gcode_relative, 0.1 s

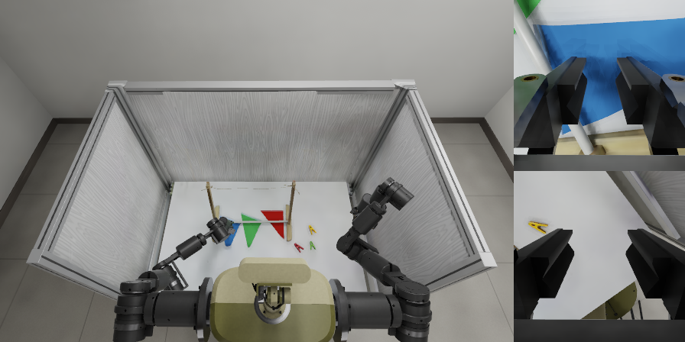R 410 -423 327, 0 -1 -100, -68 -74 1, 43. L 493 208 25, 28 -12 -95, -88 37 -31, 24. Camera -124 26 1543, 56 2 -83, 1 -100 -1

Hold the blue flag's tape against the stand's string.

T1 G91 G1 X0.0 Y0.0 Z0.0 A0.0 B0.0 C0.0 S45.7
T2 G91 G1 X0.0 Y0.1 Z-1.6 A0.0 B0.0 C0.0 S26.3
